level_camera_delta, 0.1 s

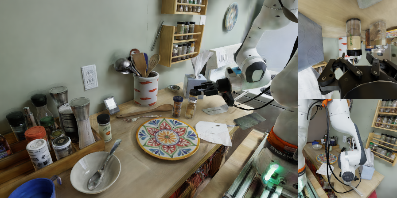R 265 354 802, -95 29 12, -14 -5 -99, 75. Camera 467, 2 46 89, 100 -3 0

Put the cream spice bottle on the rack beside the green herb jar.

R498507504502498500501
